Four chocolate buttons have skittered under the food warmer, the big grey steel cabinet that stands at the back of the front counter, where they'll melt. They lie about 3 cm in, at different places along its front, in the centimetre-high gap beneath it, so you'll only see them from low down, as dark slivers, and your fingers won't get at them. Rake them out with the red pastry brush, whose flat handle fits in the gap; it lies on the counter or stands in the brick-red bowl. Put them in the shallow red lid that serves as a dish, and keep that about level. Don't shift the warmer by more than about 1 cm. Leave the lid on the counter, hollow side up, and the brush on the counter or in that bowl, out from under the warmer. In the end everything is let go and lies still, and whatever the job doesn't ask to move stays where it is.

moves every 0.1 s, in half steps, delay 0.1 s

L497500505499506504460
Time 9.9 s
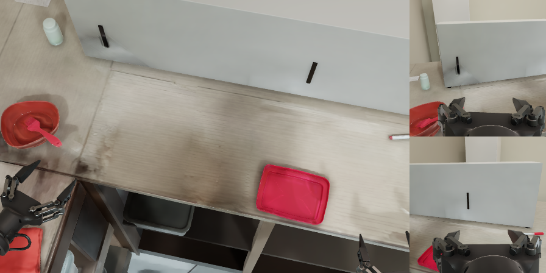C566 R586742310494526596600500506090e573736148 L425744343546530584588499452089e373747199

L496502509500514508460
L487502519499526514466e415426547
L482506526495534519485e398402566
L473510531495540525495
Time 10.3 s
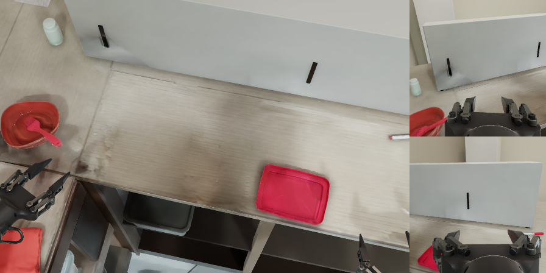C566 R586742310494526596600500506090e573736148 L426744345555534576580505440048e364738206

L472510536495542527500
L469510540495542527500
L471510540495544527500
L471512538495544527500e464390613
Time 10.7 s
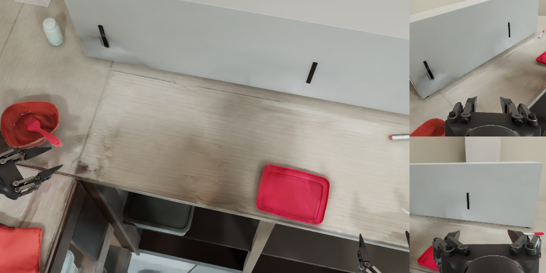C566 R586742310494526596600500506090e573736148 L423745350569548553554515417045e349718226

L471512538495542527500
L470516536495542527500
L470518536495544527500
L470520536495544527500
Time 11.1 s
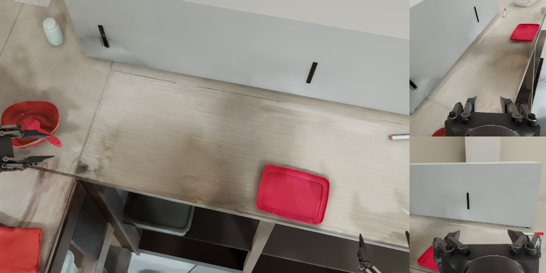C566 R586742310494526596600500506090e573736148 L419747357572563528519520404045e346695250

L470522536493544528500
L472524534493542528500
L472524536495542529500
L474526533495544527500
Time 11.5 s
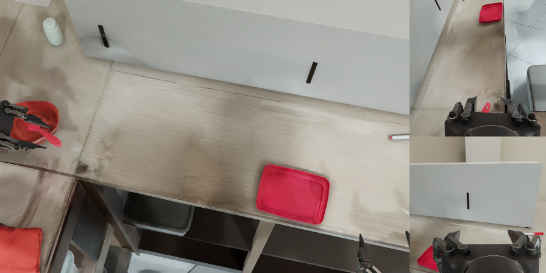C566 R586742310494526596600500506090e573736148 L415750362564577502482517403045e356674275

L478524533495544527500
L479530530497544527500
L485530527497544527500
L488536523496538523500e580498568
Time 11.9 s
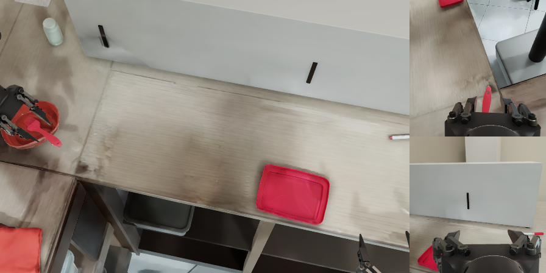C566 R586742310494526596600500506090e573736148 L411756367544588480448507415045e372669295

L493538518497530519500e578492558
L489542508498514513500
L494538503
L494524499
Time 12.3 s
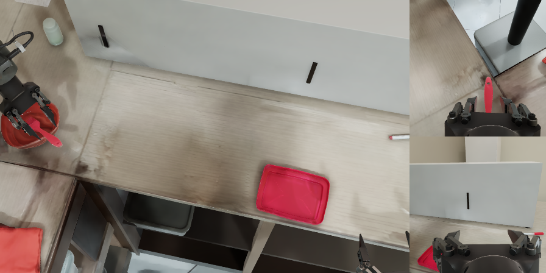C566 R586742310494526596600500506090e573736148 L410763370531591473433500425045e384668305

L498508498
hold
hold
L502512500
L504522501
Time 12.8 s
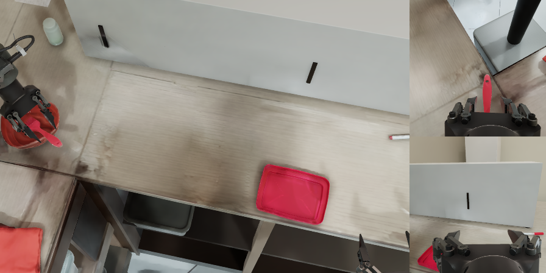C566 R586742310494526596600500506090e573736148 L410765370530591473434500425045e385669305

L506530497500502502500
L507530497
L509526492
L506526491
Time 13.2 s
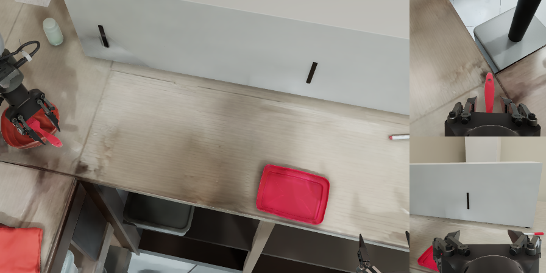C566 R586742310494526596600500506090e573736148 L411770370530592473433500426045e385670306

L503516493500502500460
L499508496500502500460
L500502498500500500466
L498500498500500500483
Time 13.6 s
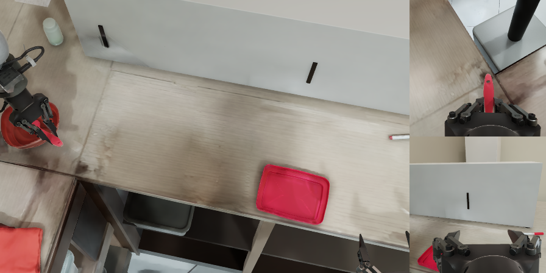C566 R586742310494526596600500506090e573736148 L412773370529592473432500426017e385671306

L498500498500500500483
L498500498500500500483
L500500500
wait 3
L504482497500498502490
L507464495501496504490
L521444492504484509490
L532436486505470517490
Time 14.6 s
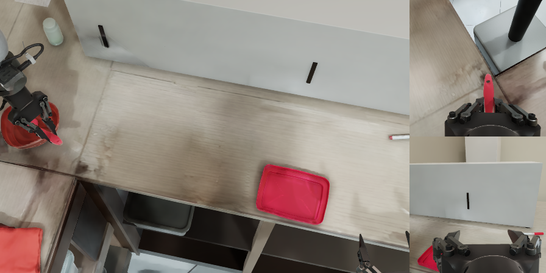C566 R586742310494526596600500506090e573736148 L412768369528593475436499423017e384667304

L558448483508468519490
L576468482508468521490
L585492478506468521490
L586504484506470521490
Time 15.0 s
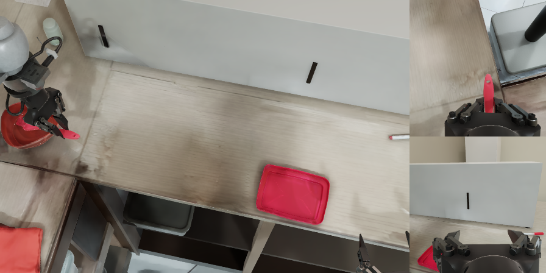C566 R586742310494526596600500506090e573736148 L424759367519597487459496409017e385655299

L585514484506468521490e565462518
L585518488506468523490e574468523
L581520489506468523490
L584526490506466521490
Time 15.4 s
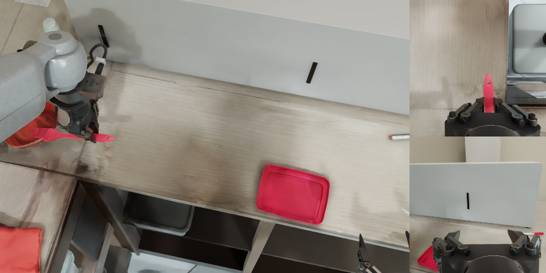C566 R586742310494526596600500506090e573736148 L441762366505600496484496401017e397648302

L586530490506470519490
L588532492505474517490
L593536495502486510490e605506527
L597542498e604510523
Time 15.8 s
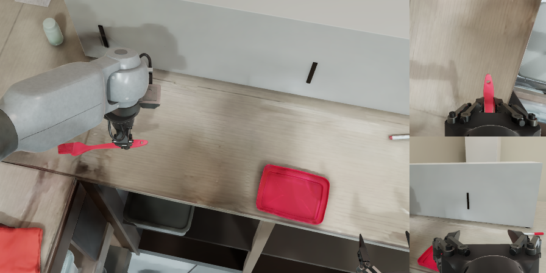C566 R586742310494526596600500506090e573736148 L458768364492600499506500400017e414649309

L588548504
L586556500
L579564499
L567568500e568546516
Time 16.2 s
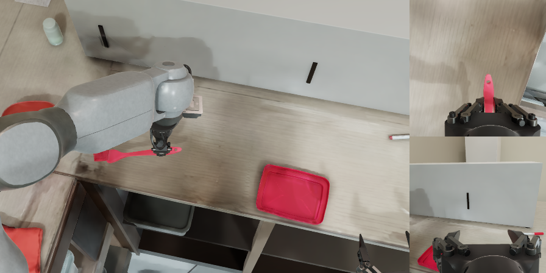C566 R586742310494526596600500506090e573736148 L478780364491600499506500400017e432655314

L537558501e549534509
L514544501
L501532504
L504526497
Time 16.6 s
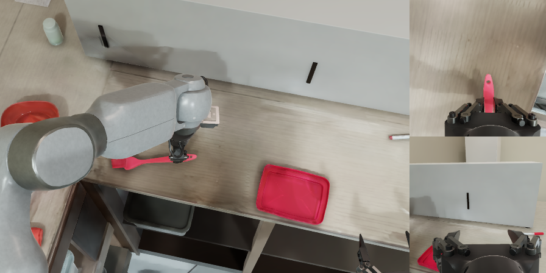C566 R586742310494526596600500506090e573736148 L482789364491600499506500400017e440661316

L504514499
L504504499e510496498
Le507494497
hold
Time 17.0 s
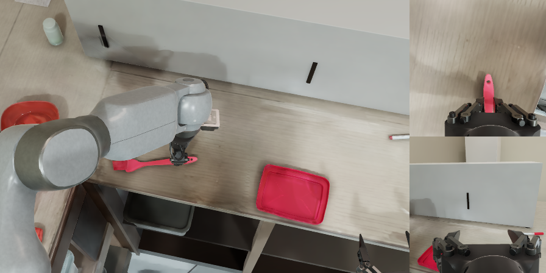C566 R586742310494526596600500506090e573736148 L483791364491600499506500400017e441663316

hold
hold
L500500500500500500531
L500500500500500500531
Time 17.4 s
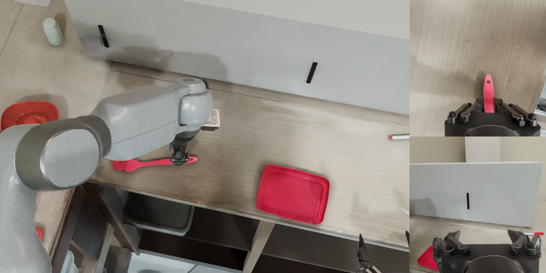C566 R586742310494526596600500506090e573736148 L483791364491600499506500400019e441663316

L500500500500500500526
L500500500500500500508
hold
hold
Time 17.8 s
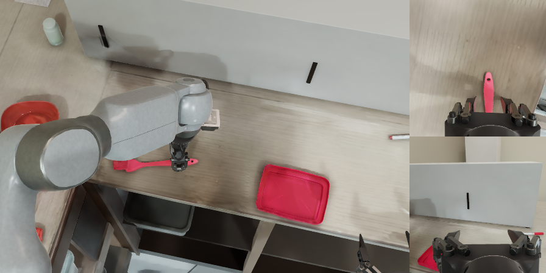C566 R586742310494526596600500506090e573736148 L483791364491600499506500400047e440662316

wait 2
L494486499501500494500
L487474498500500490500
L475470497501500473500
L470476491502500457500
L451482487500498447500
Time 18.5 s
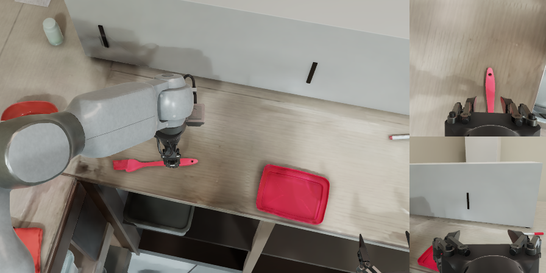C566 R586742310494526596600500506090e573736148 L480786365506600501506501400047e428659315

L454486480500500445500e345500466
L448490481502500445500e352518459
L446494484501500443500
L441500487499498443500
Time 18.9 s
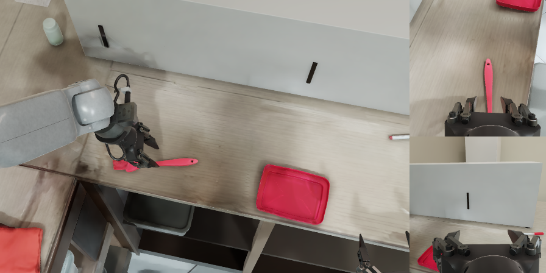C566 R586742310494526596600500506090e573736148 L470782364545589503505501400047e396660308

L442506486500498445500
L446510492501498451500
L450512493502498455500
L463514497501498471500
